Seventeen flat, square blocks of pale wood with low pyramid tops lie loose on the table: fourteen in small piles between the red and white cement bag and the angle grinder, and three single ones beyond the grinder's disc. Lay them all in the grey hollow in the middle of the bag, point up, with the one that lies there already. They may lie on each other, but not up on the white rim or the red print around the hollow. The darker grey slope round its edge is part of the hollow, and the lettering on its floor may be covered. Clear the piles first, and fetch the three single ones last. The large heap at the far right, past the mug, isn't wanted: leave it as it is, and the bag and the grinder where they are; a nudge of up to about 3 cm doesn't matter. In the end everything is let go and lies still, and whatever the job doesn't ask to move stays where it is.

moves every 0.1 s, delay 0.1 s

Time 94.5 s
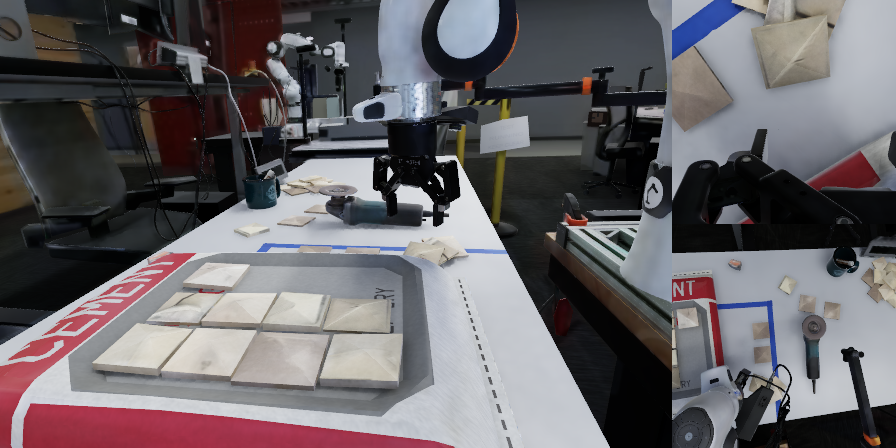C518 R530551406504600505573501431088e582393366

R512513532502484498500
R507510520501490498500
R504507513501493499500
R502504508500495500500
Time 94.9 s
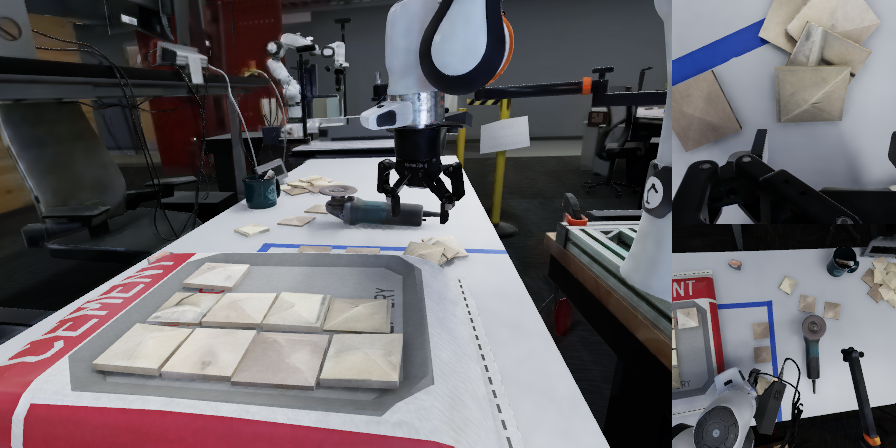C518 R533554414505600507581500442088e578395368

R501503506500496500500
R502502505
R502502505
R501502504
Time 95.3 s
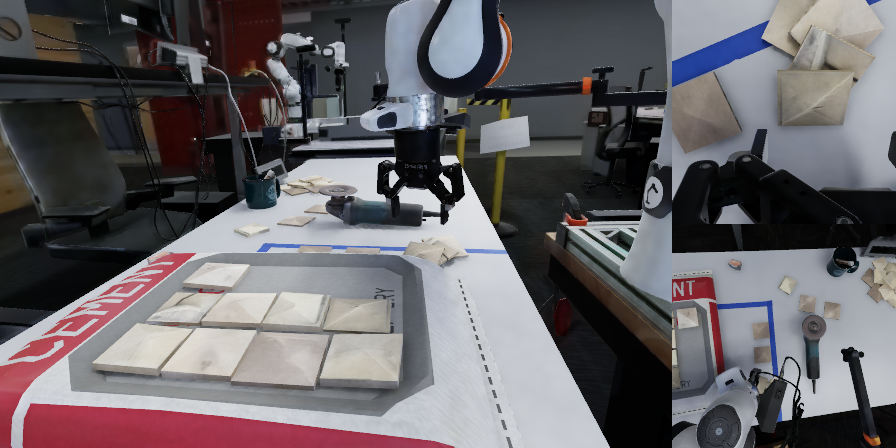C518 R533554415505600507582500443088e577395369

R501502503
hold
hold
hold
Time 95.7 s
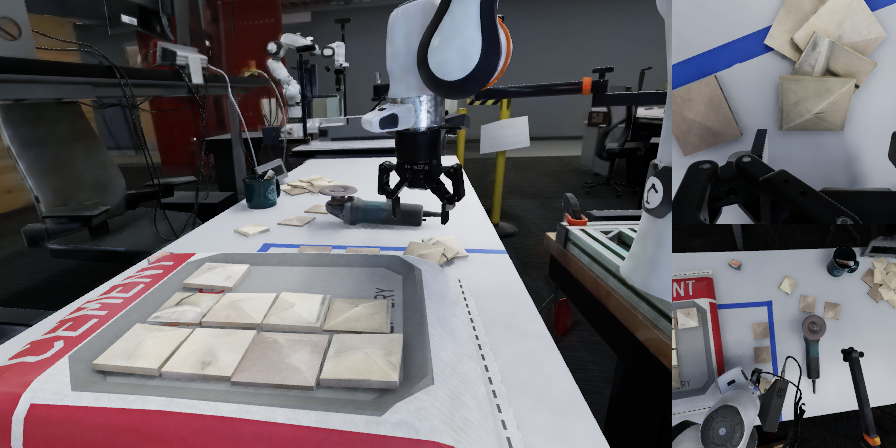C518 R534555416505600507583500445088e577396369

hold
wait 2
R500506500
R500513500
R501529501
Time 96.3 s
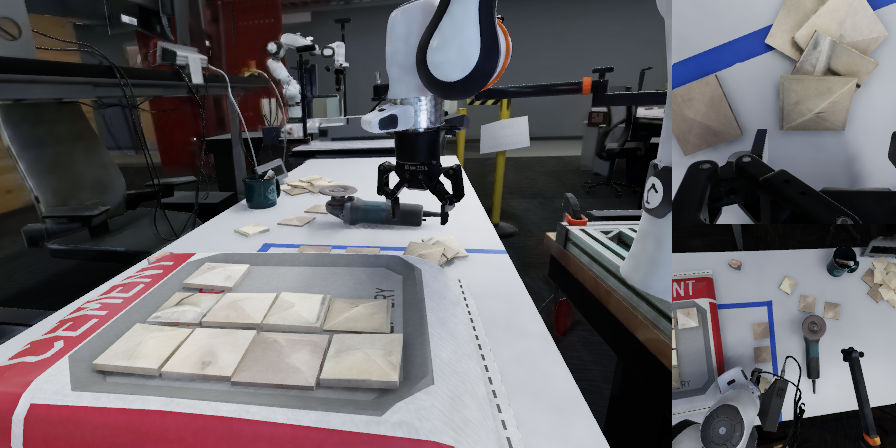C518 R533555416504600507583500445088e575396370

R503543502
R504548503
R503548504
R501539505
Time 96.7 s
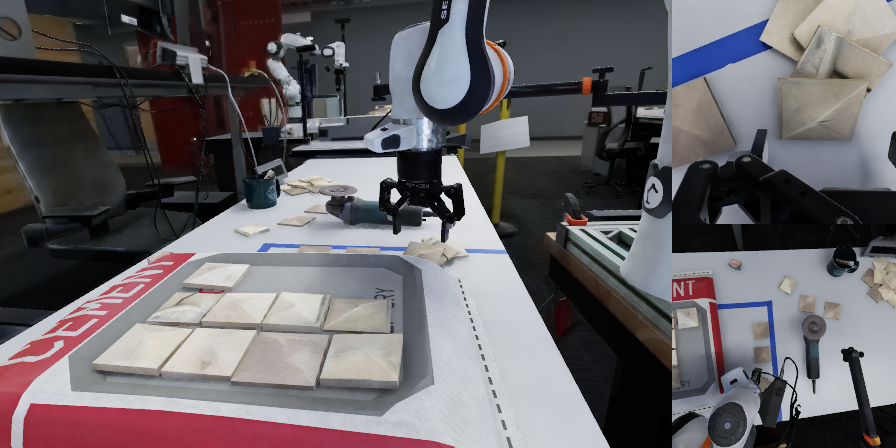C518 R534564415504600507583501444088e567401374

R499528504
R498516504
R498507503
R498502502
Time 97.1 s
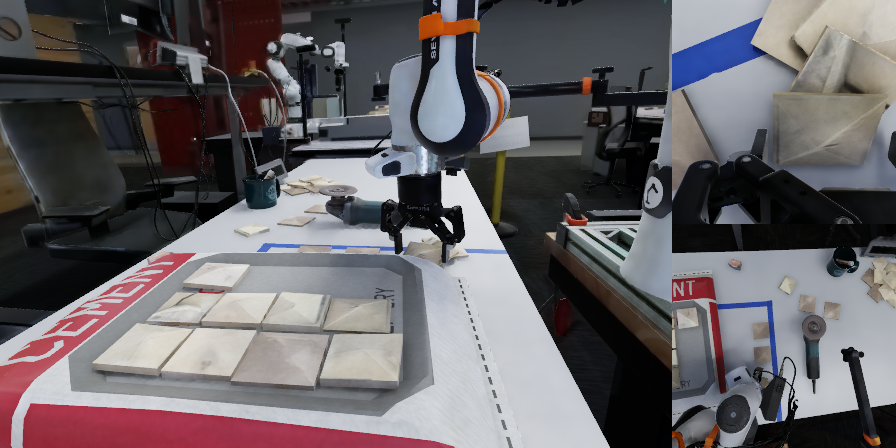C518 R535573416505600507583500445088e558407379

R498499501
hold
hold
hold
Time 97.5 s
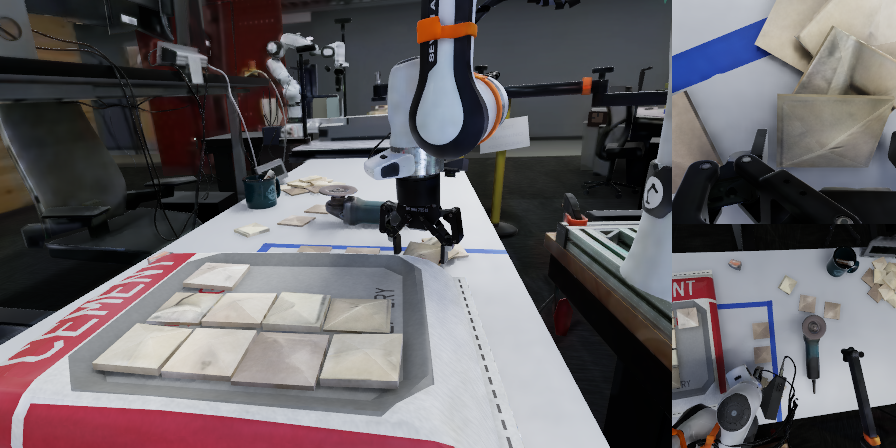C518 R534574416505600507583500445088e558408380

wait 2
R500499500500500500460
R501499500500500500460
R501499500500500500462
R501499500500500500471
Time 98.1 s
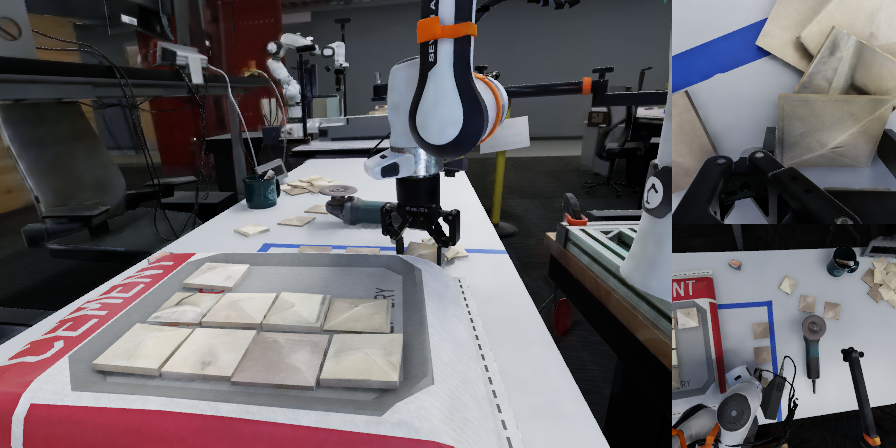C518 R534574416505600507583500445074e558408380

R501499500500500500477
R501499500500500500477
R501499500500500500477
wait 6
R500493499
R500488499
R497473497500503500490
R496460494500505500490
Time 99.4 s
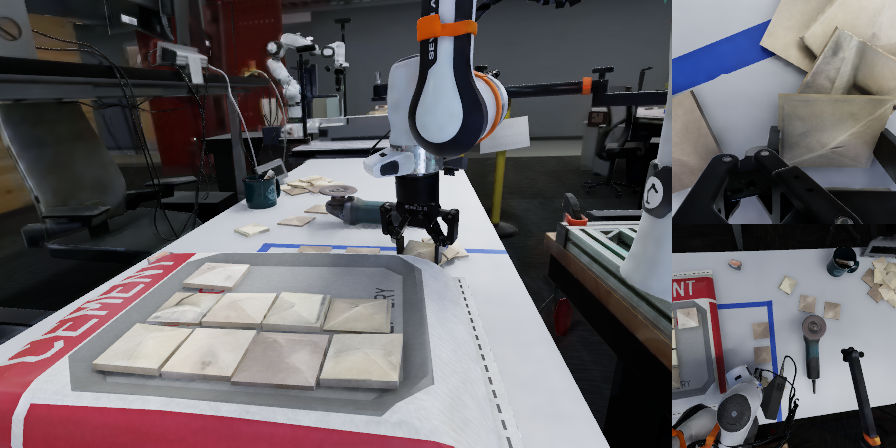C518 R533572417504600508583501445071e559407379

R485445483498512501490
R474434473497519503490
R457435459496527505490
R447439451496533506490
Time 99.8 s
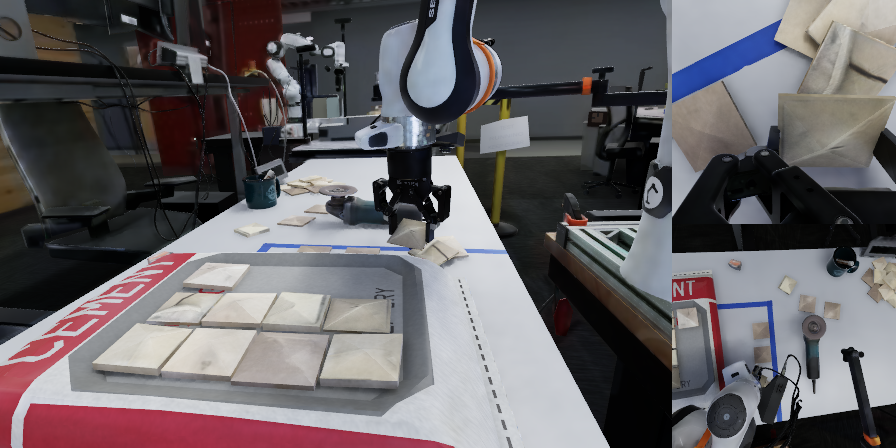C518 R528559416503600507577503436071e568399371

R440453445495537506490
R436465445495540506490
R431480446495542506490
R426491446495543505490
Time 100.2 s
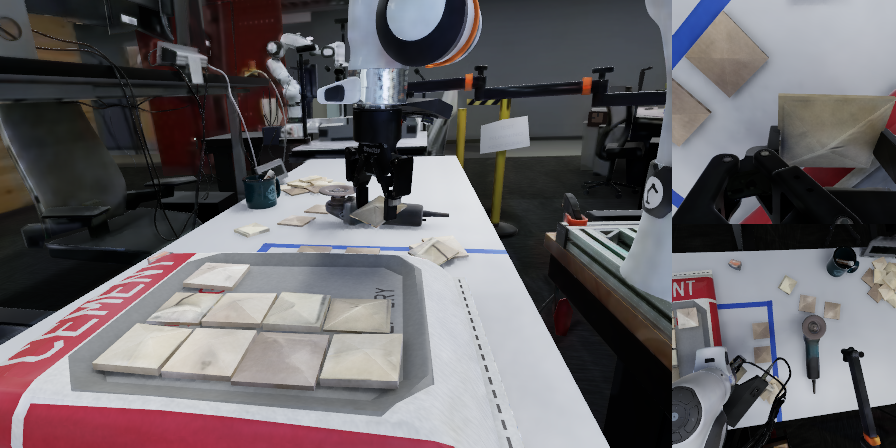C518 R510544401495600503550506413071e580394363

R424504446495542504490
R423514447495541503490
R426525452496536502490
R428534458497532501490
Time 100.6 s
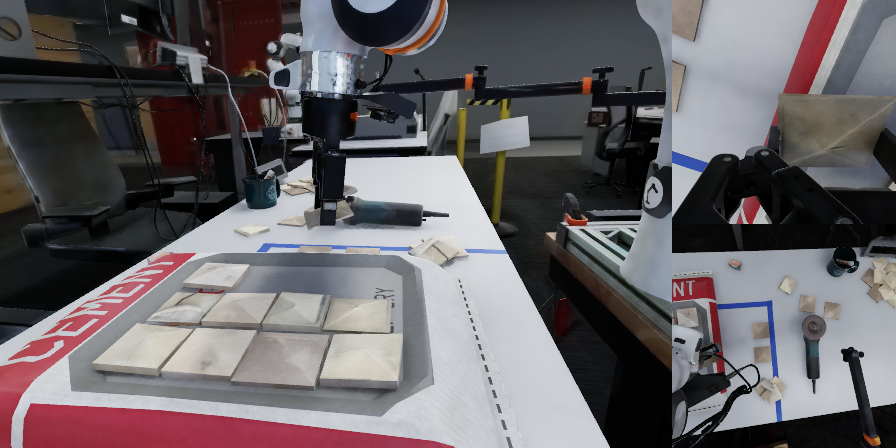C518 R489541384488599501512503401071e574395359

R439540468499524501490
R449544475500518500490
R464541485500512500490
R475537491500508499490
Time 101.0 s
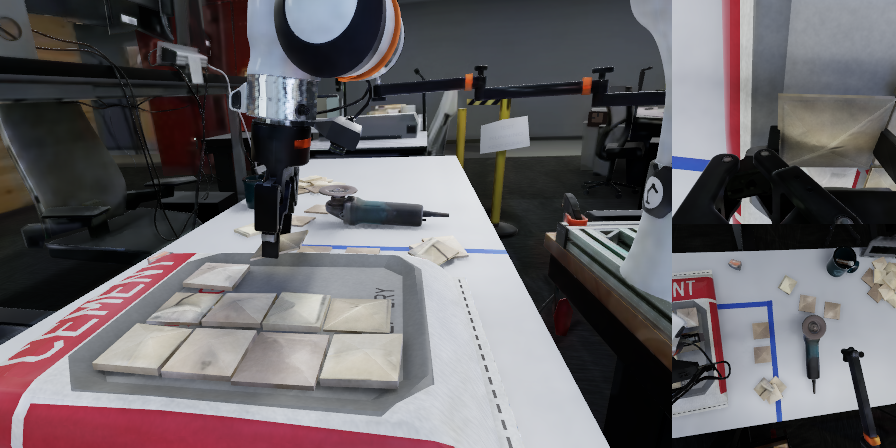C518 R474548374486599501491500400071e560401355

R483526496500505499490
R488517498501504499490
R490511498500504500490
R492508497500503500490
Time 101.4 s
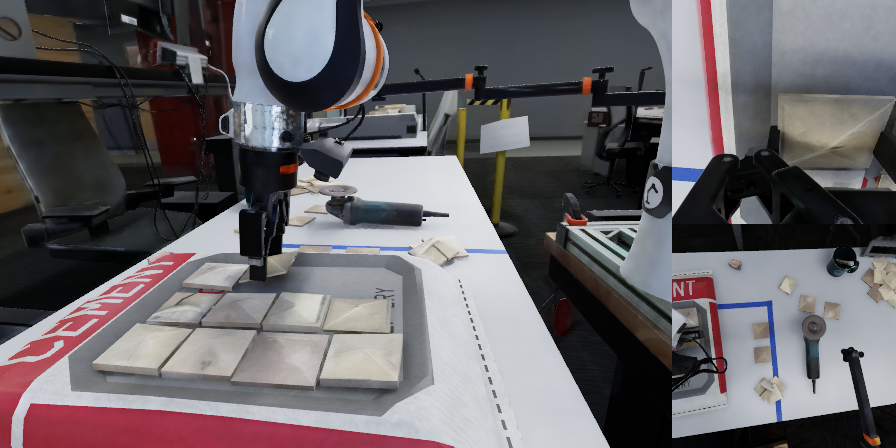C518 R471554373487599502487500401071e553405354

R493507497
R494508497
R495508497
R496507498
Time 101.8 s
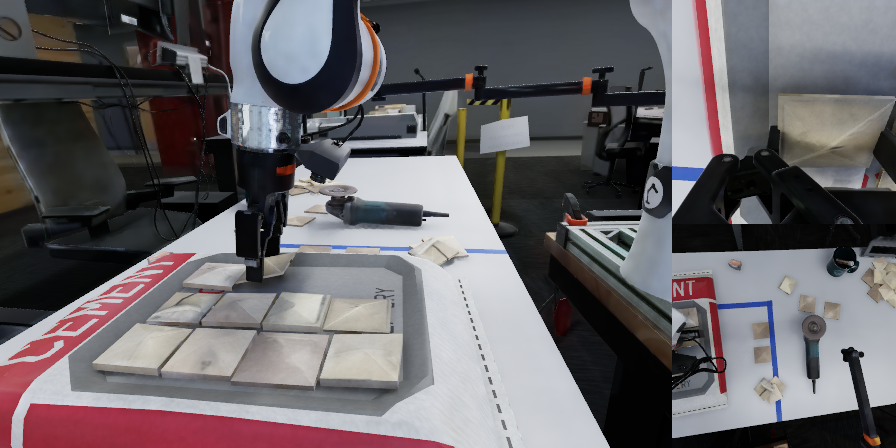C518 R470555373486599502486500401071e553406354

R497505499
R498502500
R500499500
R501498500
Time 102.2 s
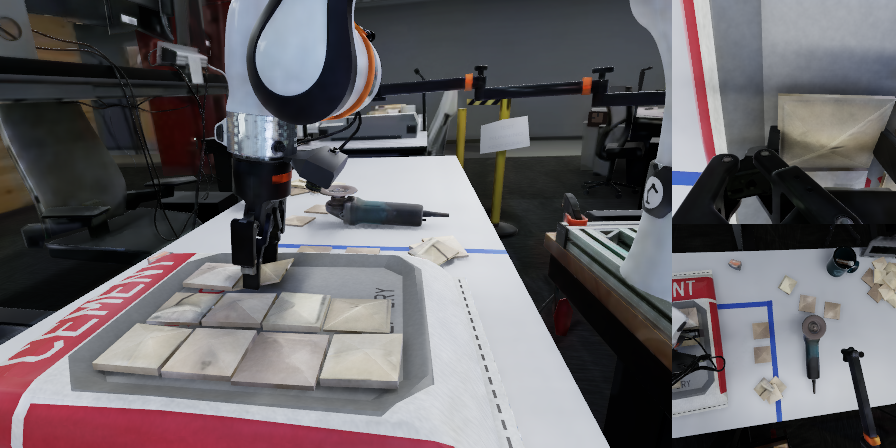C518 R469557372487599502485500401071e551407354

R501497500
R501497499
R502497499
R502497499
R502497499
R502497499
R502497499
R502498500
R502499500
R503499500
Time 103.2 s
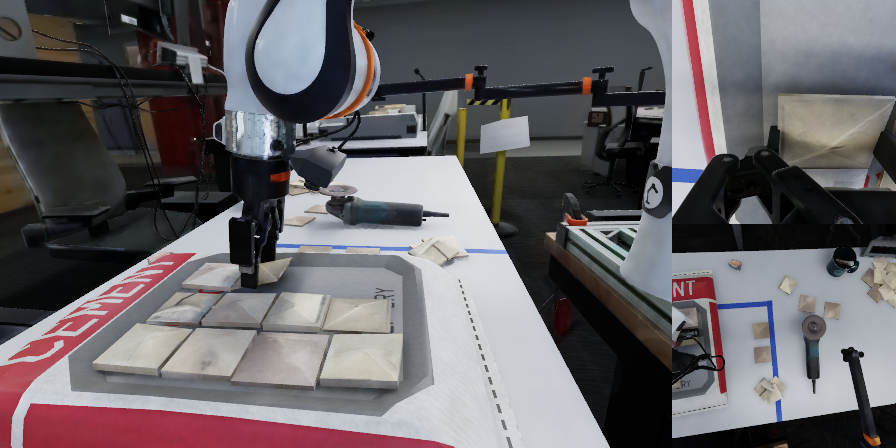C518 R468556372486599502485500401071e551407354

R503500500
R503500500
R503500500
hold
hold
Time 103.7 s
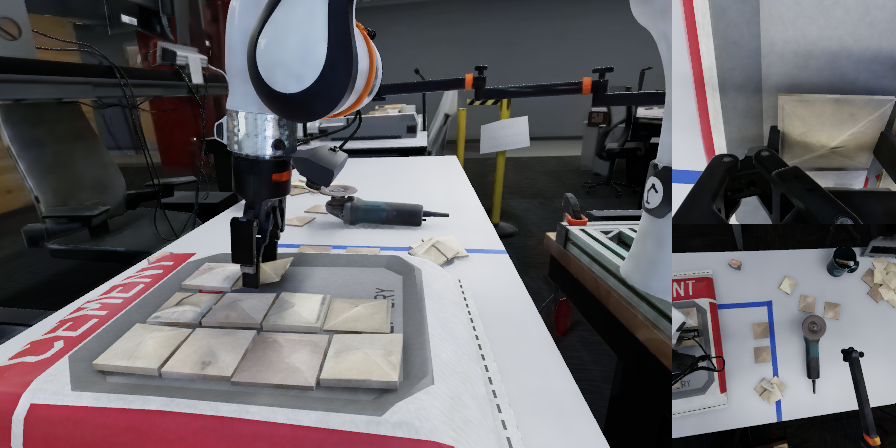C518 R469556372487599502485500401071e551407354

hold
hold
hold
R500500501500500500517
R499500501500500500517
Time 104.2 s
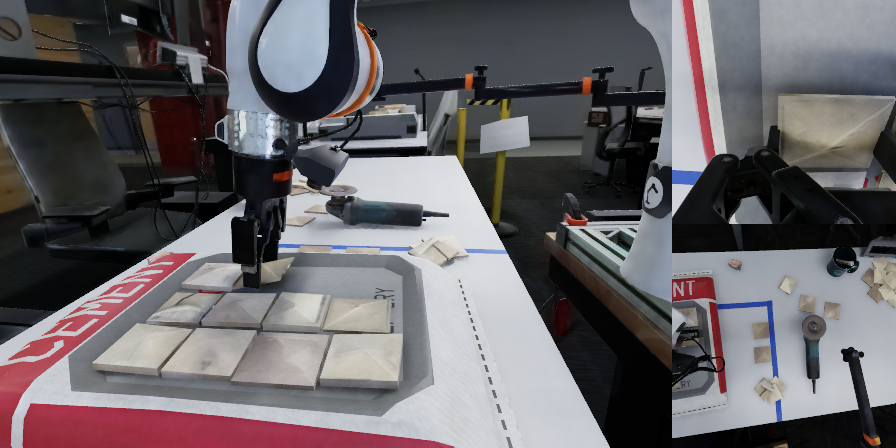C518 R469556372487599502485500401071e551407354

R502493503500500500517
R505487505500500500511
R522481515501496499500
R539478523501492498500
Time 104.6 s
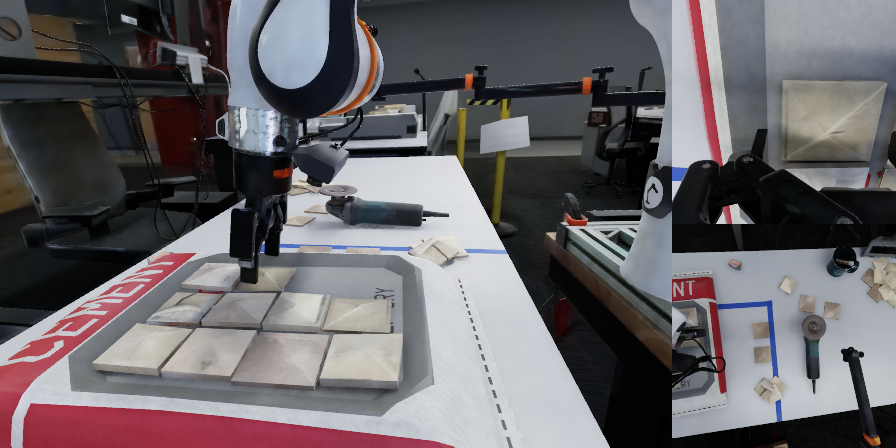C518 R469555373486599503484500401088e553406354

R559480535502486496500
R573483543502482495500
R581488548503478494500
R583492549503476494500
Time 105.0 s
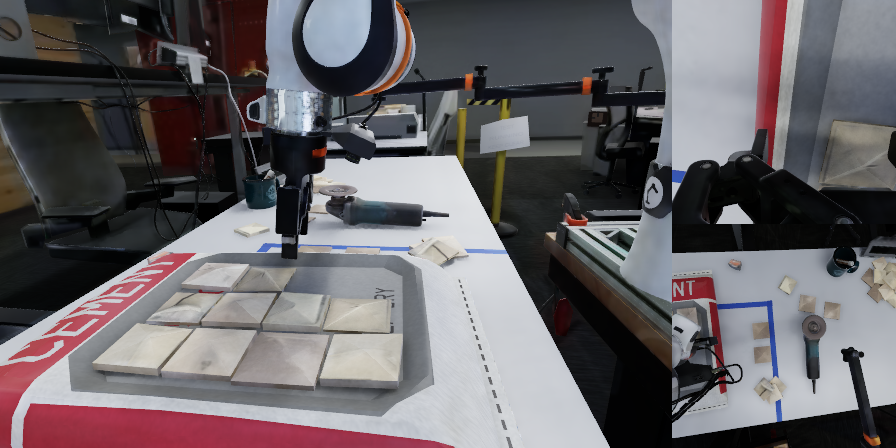C518 R484551384488599504495504400088e562400357

R582496547503474494500
R580499547503473495500
R577501547503473495500
R575503548504473496500
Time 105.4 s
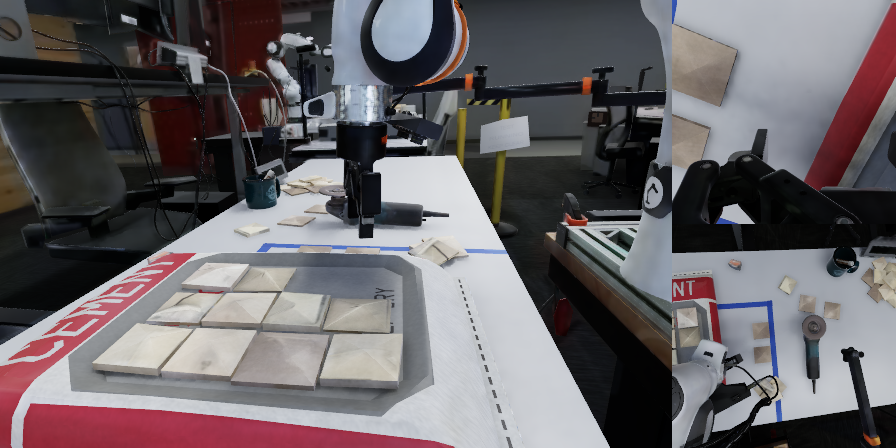C518 R508550398495600505519506402088e573396363

R569505546504475497500
R564506544504478498500
R553507538503482499500
R544507533502485499500
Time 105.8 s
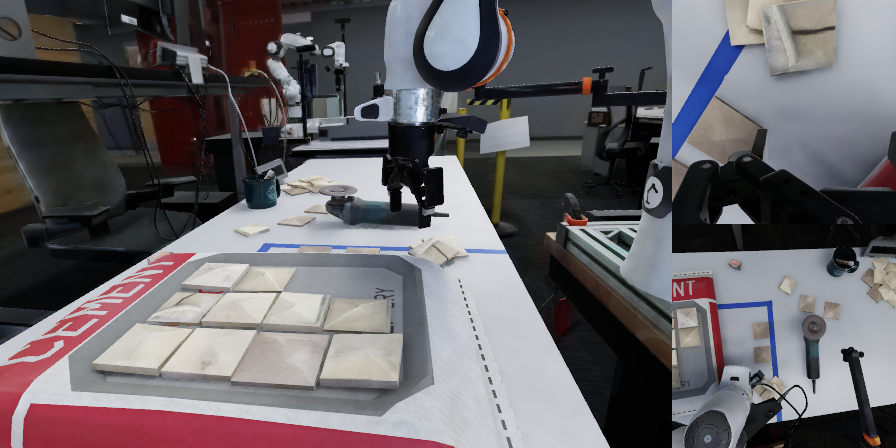C518 R530553412498600507540507409088e579394367

R530506526502489500500
R520506521502492500500
R510505515502495501500
R505504511502496501500
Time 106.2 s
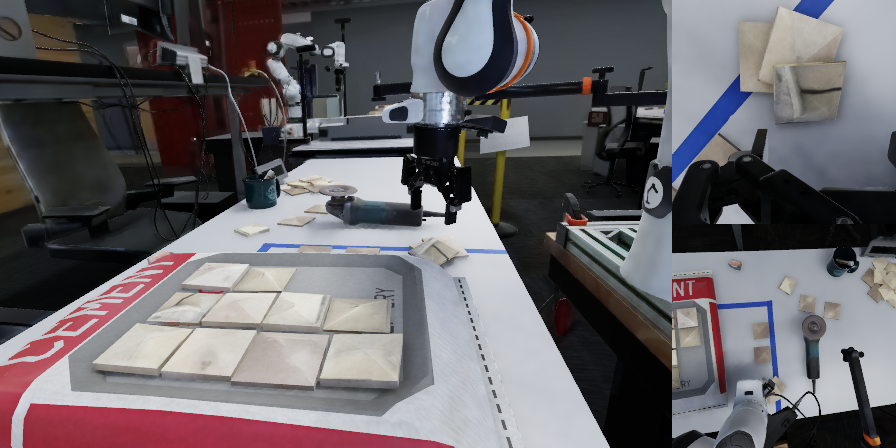C518 R540554418499600507549507413088e581394370

R501504509502497501500
R500504507
R500504508
R500504508
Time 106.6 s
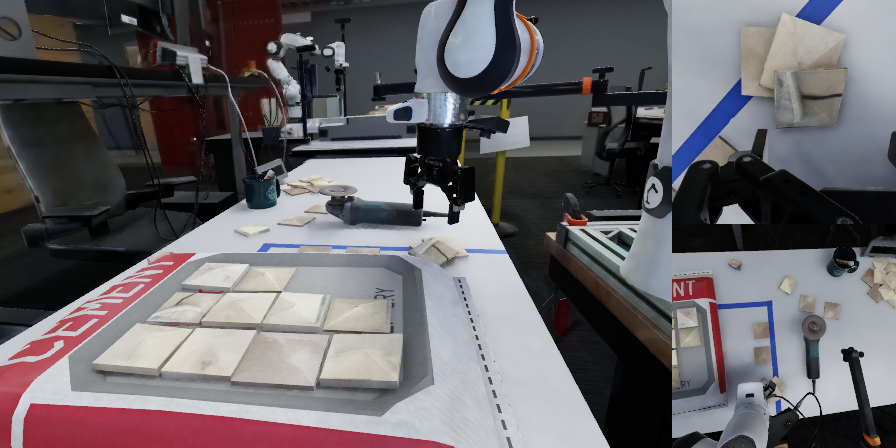C518 R541554418498600508550508414088e581394370

R500504507
R499503505
R498502504
R497500503
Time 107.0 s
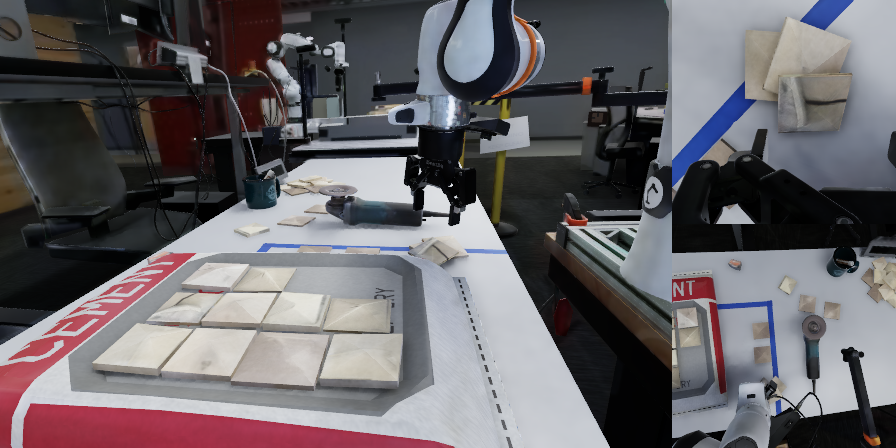C518 R541555419497600509551509415088e580395371

R497499503
R498499502
hold
hold
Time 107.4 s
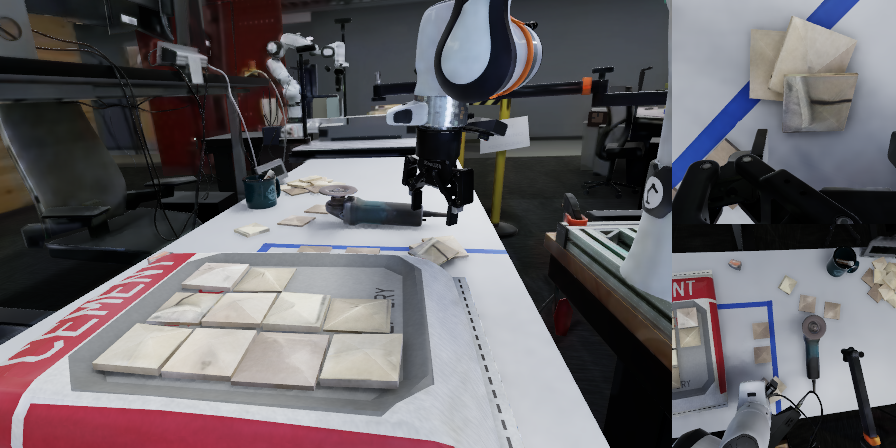C518 R540555420497600509552509415088e579395371

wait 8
R501507499
R501514500
R501530501499501500500
R500543505
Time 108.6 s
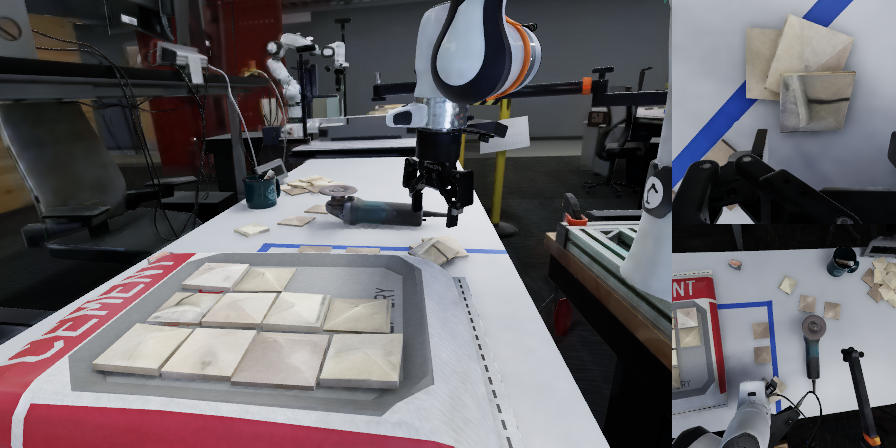C518 R540556419497600508551508414088e577396373

R500548508
R500549509
R498540508
R497530508
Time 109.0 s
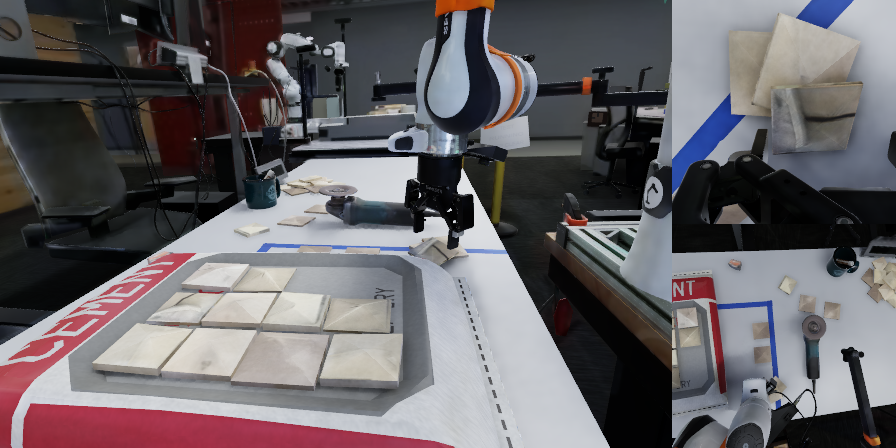C518 R541568419498600507550507414088e569402381

R496518507
R495509507
R496503506
R496500505
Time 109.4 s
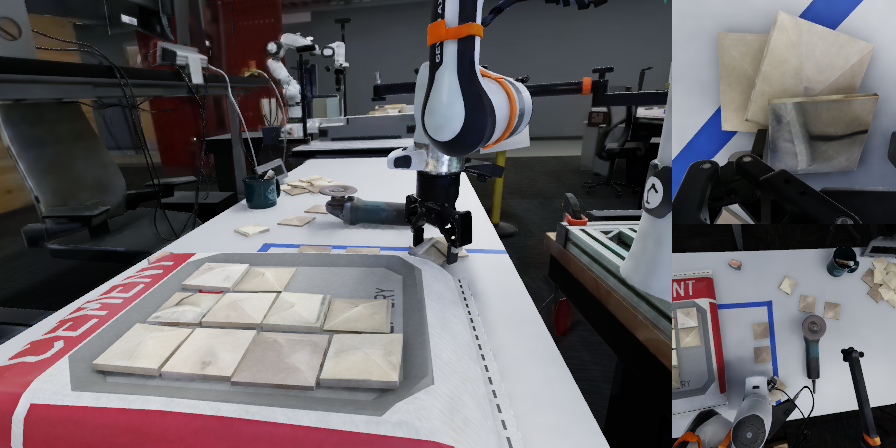C518 R541574420499600507550506414088e563408387

R497499504
R498499504
R499500503
hold
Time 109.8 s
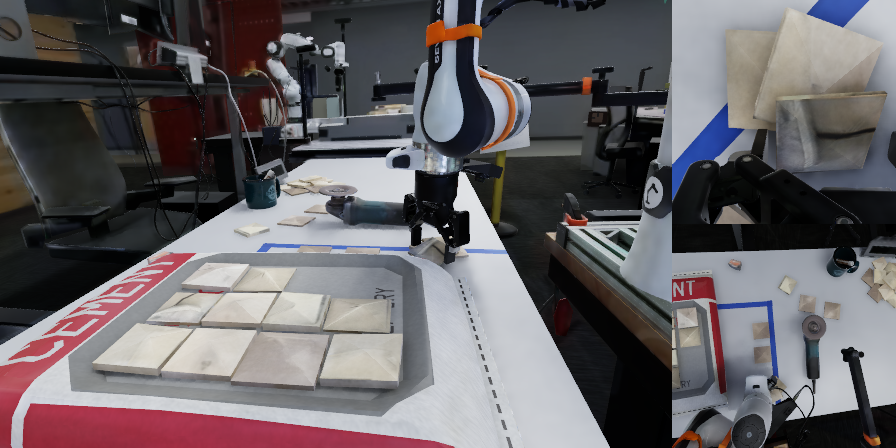C518 R540574421498600508550508414088e563408387

hold
hold
hold
hold
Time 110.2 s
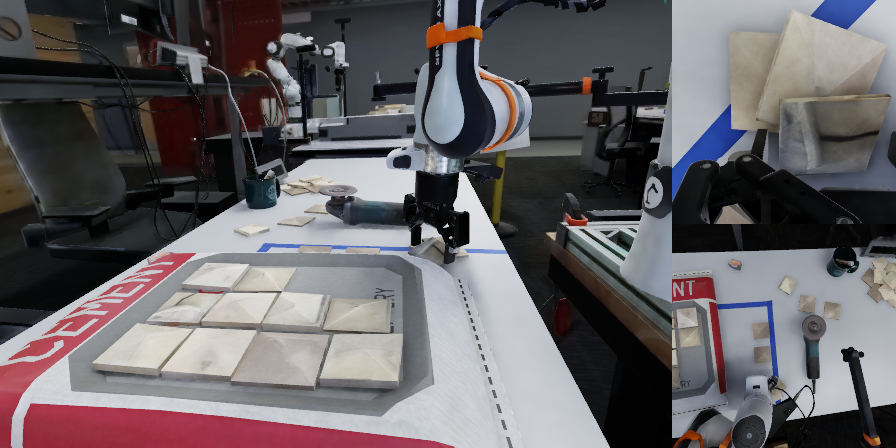C518 R540574421497600508550509414088e563408388

hold
R500499499500500500460
R500499499500500500460
R500499499500500500462
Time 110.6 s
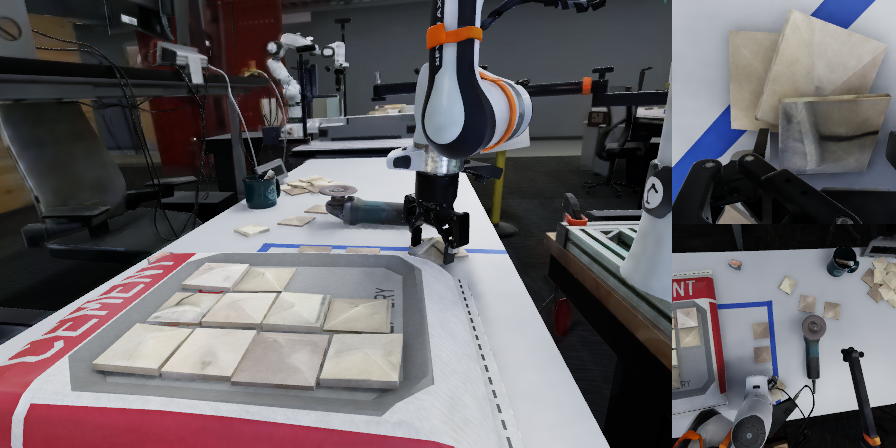C518 R540574421497600508550509414081e563408388

R500499499500500500472
R500499499500500500480
R500499499500500500480
R500499499500500500480
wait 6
R500494499
R500489499
R497475497500502500490
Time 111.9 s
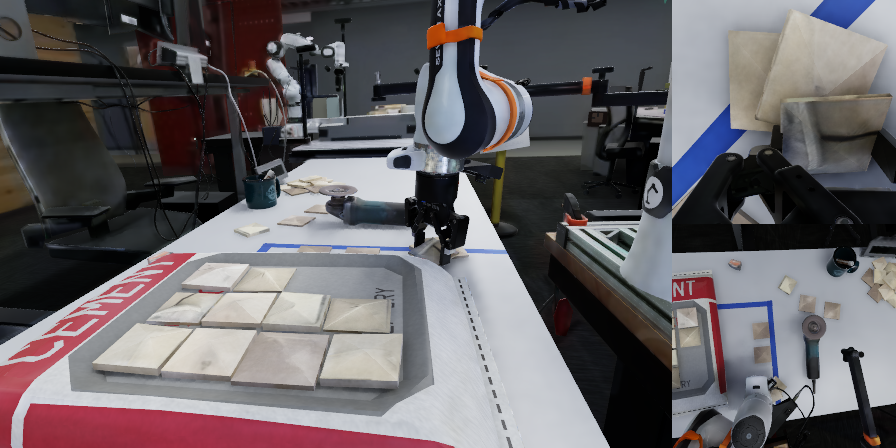C518 R540574421497600508550509414068e563408387

R495462495
R486448485498508501490
R478437475496513502490
R464436460495518503490
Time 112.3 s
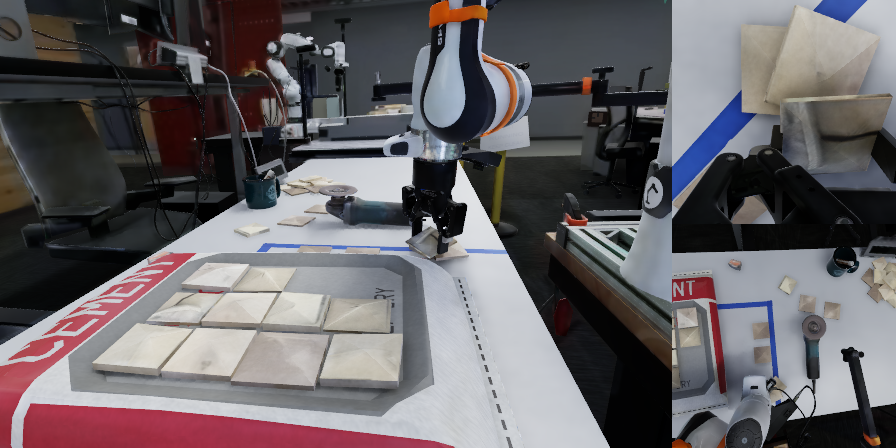C518 R538566421497600509549510413068e568403380

R454438448494522504490
R448450439493524504490
R447461437493526504490
R446474439493527503490
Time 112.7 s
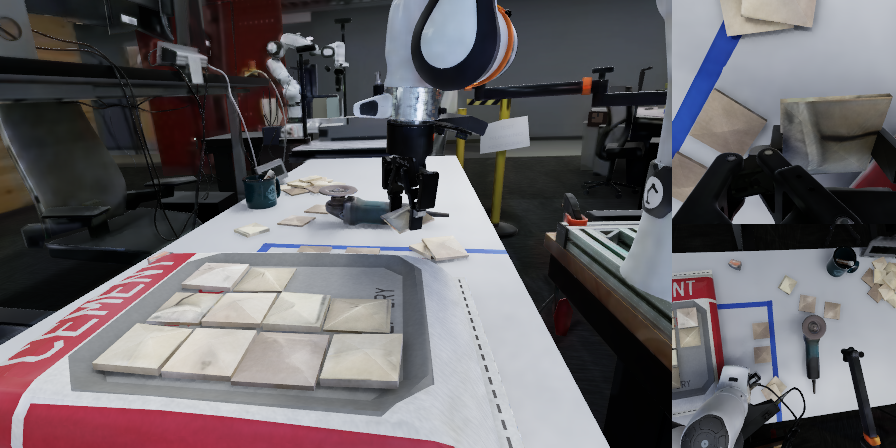C518 R523550407494600506531507405068e580394366

R444484439493528502490
R440494440492527502490
R436502441493527501490
R439512446493524500490
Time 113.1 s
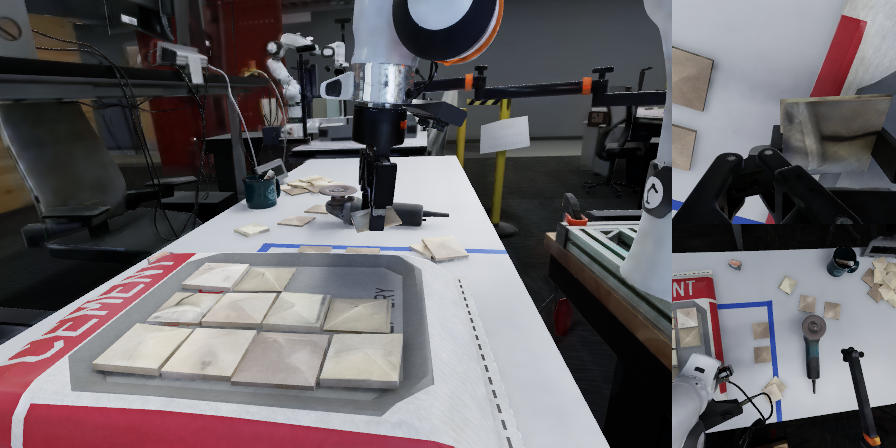C518 R507544388489599502507503400067e582393360

R442522452494521499490
R452530463496516498490
R459535473497512498490
R470534485499508499490
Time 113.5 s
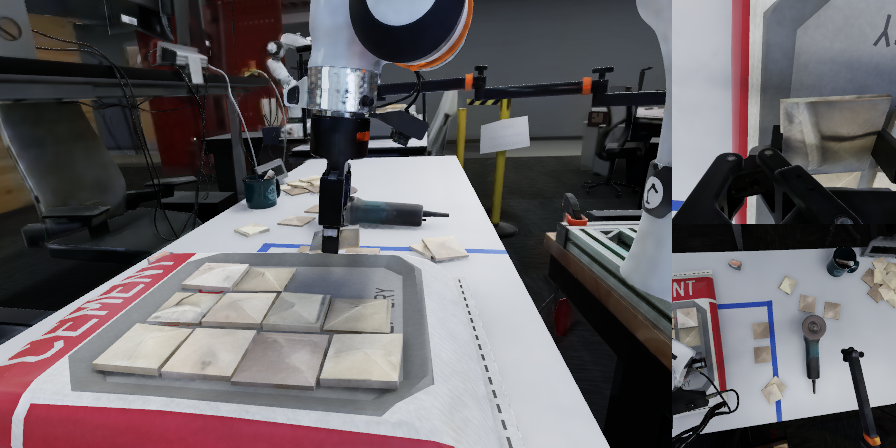C518 R494547372488599498490497401067e573395357

R478531493499506499490
R484522498499505499490
R487514500499504500490
R488507500499504500490
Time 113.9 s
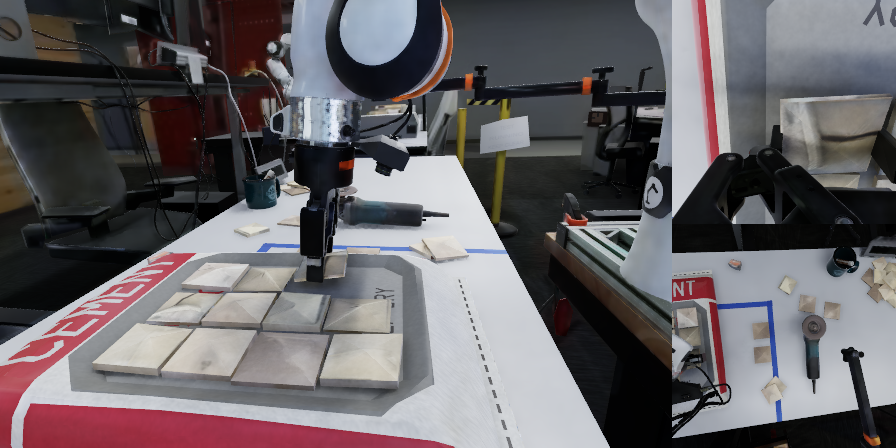C518 R490555369489599498487497401067e563399356

R490504501499503501490
R491503501499503500490
R492503501499503500490
R493504501
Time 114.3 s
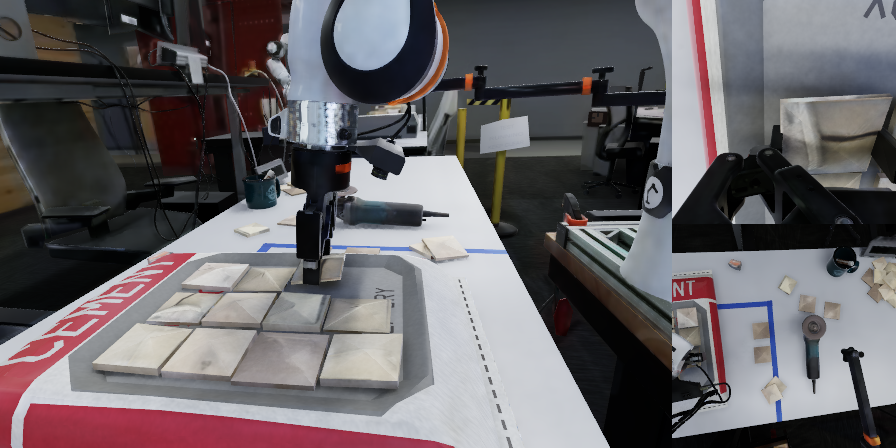C518 R489555369489599498486497401067e562400356

R495504500
R498503500
hold
hold
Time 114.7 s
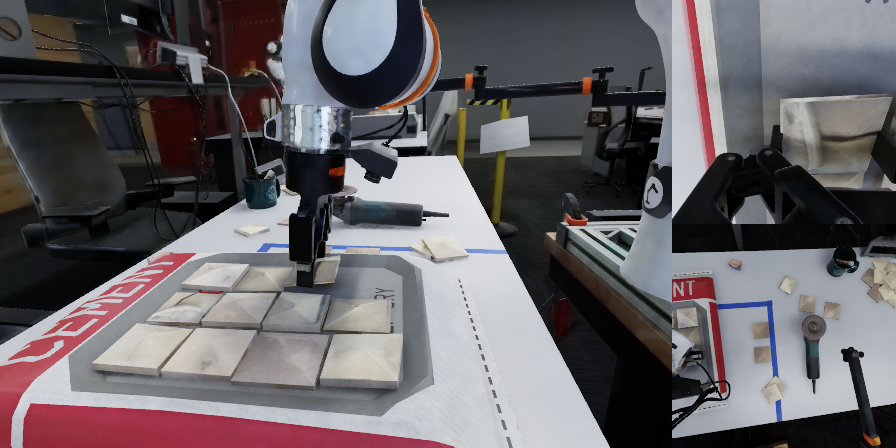C518 R487556369489599498484496401067e560401356

hold
R501498499
R501498499
R501498499
R501498499
R501498499
R501498499
R501498499
R501498499500500500521
R501498499500500500521
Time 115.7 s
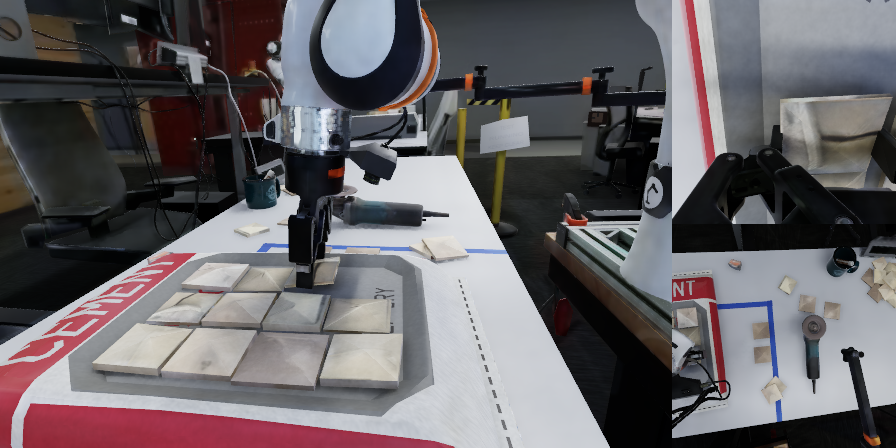C518 R487556369489599498484496401067e560401356

R504491502500500500521
R506485504500500500514
R520480519500506500505
R534477533501512500500
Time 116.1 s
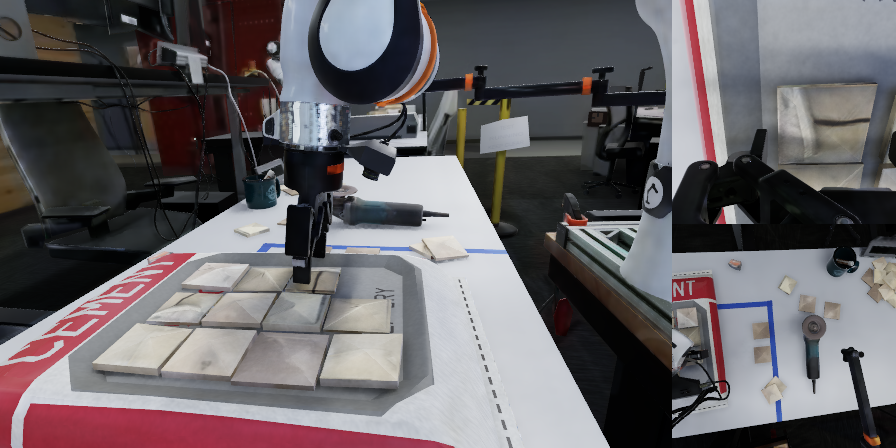C518 R487555370489599498483496402089e562400356

R553481549501520500500
R566485558501527500500
R573491561501533501500
R574495561501537501500
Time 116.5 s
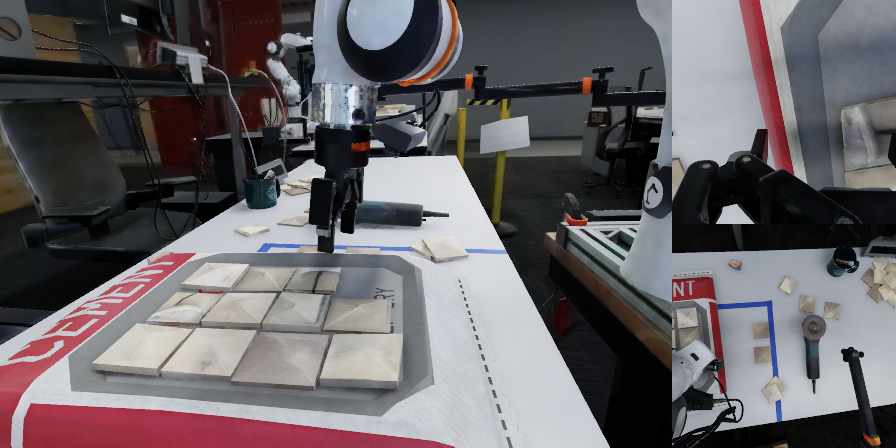C518 R499550384490599500462496408088e570396359

R572500560501539502500
R570503559502541503500
R568507559502541503500
R568510559503540502500
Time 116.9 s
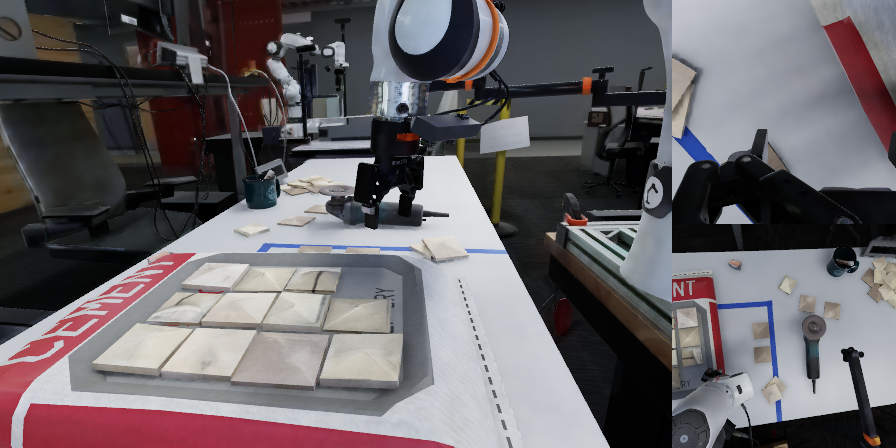C518 R520550403491600503428496431088e579394364

R564512555503536502500
R560514552503532501500
R553517543503525501500
R547519537503518499500
